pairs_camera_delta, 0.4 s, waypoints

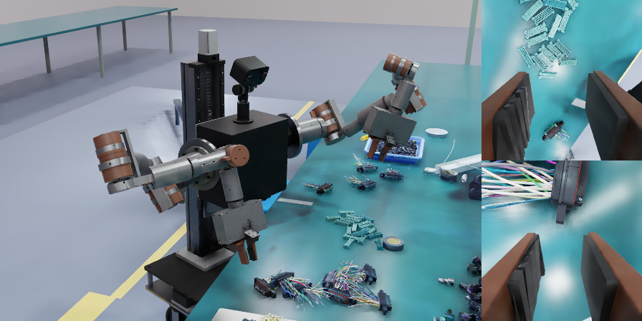R 22 265 1575, 23 97 8, -75 23 -62, 23. L 433 -17 1838, -33 90 29, -92 -24 -30, 31. Base. Camera 861, 0 -94 -34

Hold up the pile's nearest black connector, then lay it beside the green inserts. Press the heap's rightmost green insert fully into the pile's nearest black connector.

R: position x=+14 y=+34 z=-1 rotation rx=+0.1 ry=+8.2 rz=+2.2 grip=-1 | L: position x=+0 y=+0 z=+0 grip=-1
